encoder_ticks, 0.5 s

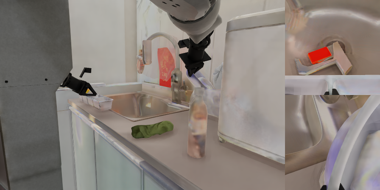R joints -42 -63 54 107 -27 -34 40, 587 -188 939, 35 54 -76, 93 -29 21, 8. L joints -50 15 -12 -137 13 25 -24, 295 191 823, 85 5 -53, 7 -100 0, 3. Camera -10 -785 1002, 51 84 -18, 85 -52 0
1575,1332,2659,3266,1742,1664,2501,8,1481,2223,1912,489,2198,2328,1772,3

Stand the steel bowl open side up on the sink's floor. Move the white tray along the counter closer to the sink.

1594,1326,2636,3291,1682,1645,2491,0,1488,2245,1904,489,2220,2327,1751,0
